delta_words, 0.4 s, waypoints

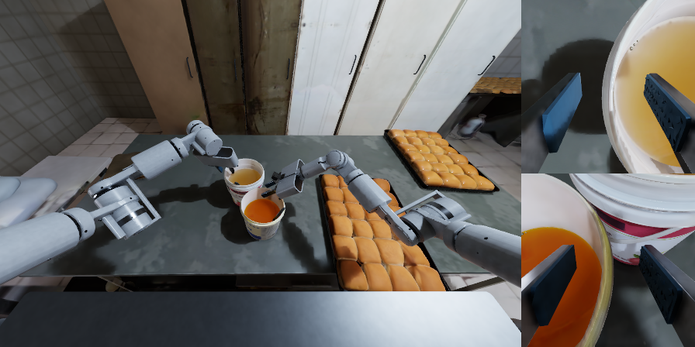R 28 602 497, -68 71 16, 27 4 96, 49. L -157 581 599, 13 92 37, 98 -6 -19, 50. Base. Camera 752, 0 71 71, 100 0 0

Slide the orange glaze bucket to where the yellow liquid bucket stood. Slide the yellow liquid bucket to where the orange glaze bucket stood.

R left 2 down 9 tipaway 0 open 1 L left 1 down 9 away 1 tipaway 0 open 1 B500500500
